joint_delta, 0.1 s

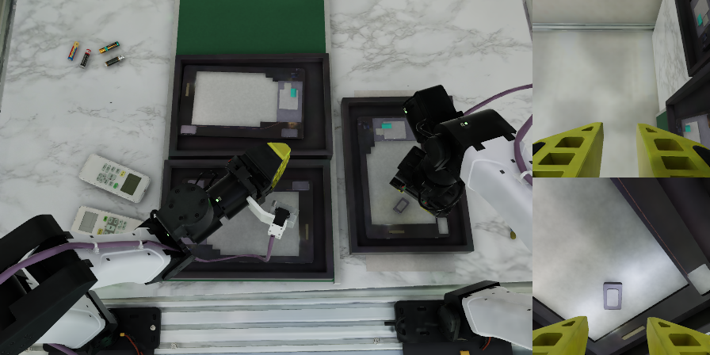R joints 17 80 53 -64 -1 56, 207 -243 73, -2 0 -100, -65 -76 2, 37. L joints -50 93 22 69 0 91, 259 -18 164, 63 -78 -3, -1 2 -100, 20. Camera -1 -2 856, 30 2 -95, -2 -100 -3

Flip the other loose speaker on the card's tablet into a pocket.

R509496472534500557501 L500500500500500500501
